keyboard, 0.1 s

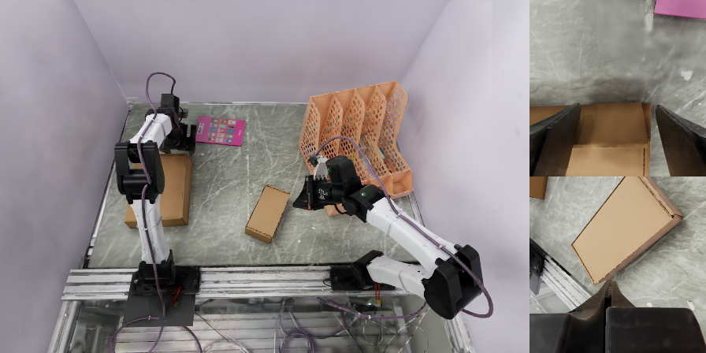R 131 805 390, -67 65 36, 74 54 40, 0. L -284 904 645, -2 94 34, 100 3 -1, 80. Camera 949, 3 86 51, 100 -4 0

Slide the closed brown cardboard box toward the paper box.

L> d1
